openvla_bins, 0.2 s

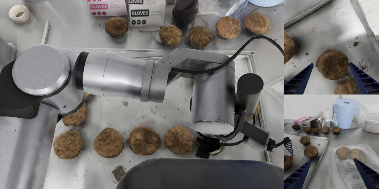R 450 84 533, -33 -76 56, 94 -30 14, 103. L 190 115 638, 31 45 84, -46 84 -28, 88. Camera 698, 0 -32 -95

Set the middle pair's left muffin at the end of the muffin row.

128 128 128 128 128 128 255 128 126 122 128 128 128 220
